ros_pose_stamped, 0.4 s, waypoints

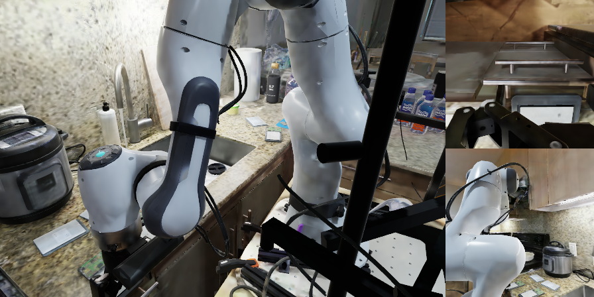R 285 368 1, 0 0 -100, 11 99 0, 89. Camera -89 639 577, 42 -78 -47, -88 -48 0
pose: {position: {x: 0.2846, y: 0.3675, z: 0.0007}, orientation: {x: 0.056, y: 0.998, z: 0.001, w: 0.000}}
gripper: {position: 0.0886}

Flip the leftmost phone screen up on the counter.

pose: {position: {x: 0.2833, y: 0.3670, z: -0.0041}, orientation: {x: 0.058, y: 0.998, z: 0.000, w: -0.002}}
gripper: {position: 0.0885}
